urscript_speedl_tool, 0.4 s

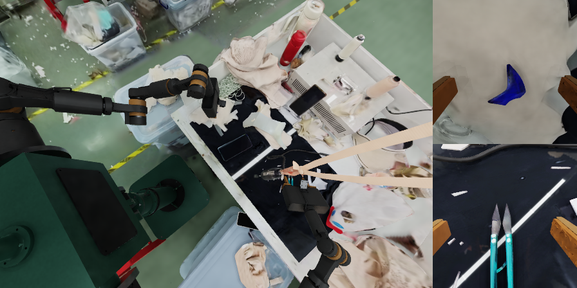R 351 734 -1, 7 71 70, 100 0 -10, 72. L -4 727 340, 17 98 -2, -13 0 -99, 72. Camera 1228, 0 98 22, 100 0 0

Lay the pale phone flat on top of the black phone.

speedl(in_tool([0.000, 0.000, 0.000, 0.00, 0.00, 0.00]), a=5) # right
rq_move(1) # right
speedl(in_tool([0.005, 0.000, -0.054, 0.00, 0.00, 0.00]), a=5) # left
rq_move(1) # left
